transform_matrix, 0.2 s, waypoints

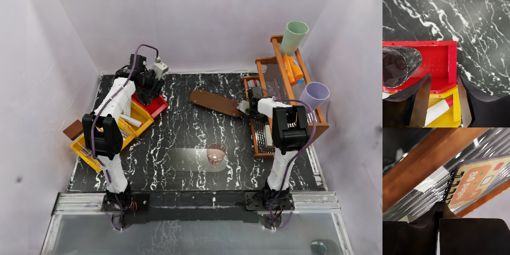R 399 -362 21, 30 -35 -89, 78 -44 44, 0. L 470 189 170, 51 -36 -79, -66 -75 -8, 34. Camera -176 2 947, 50 2 -86, 0 -100 -2
right matrix: 0.546 0.781 0.303 0.399 0.826 -0.441 -0.350 -0.362 -0.140 0.441 -0.886 0.021; gripper: 0.000
left matrix: 0.561 -0.656 0.505 0.470 -0.556 -0.751 -0.356 0.189 0.613 -0.082 -0.786 0.170; gripper: 0.034

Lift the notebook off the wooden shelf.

right matrix: 0.579 0.745 0.330 0.404 0.807 -0.467 -0.361 -0.361 -0.115 0.476 -0.872 0.020
left matrix: 0.497 -0.653 0.572 0.519 -0.526 -0.750 -0.400 0.229 0.690 -0.102 -0.716 0.172; gripper: 0.035
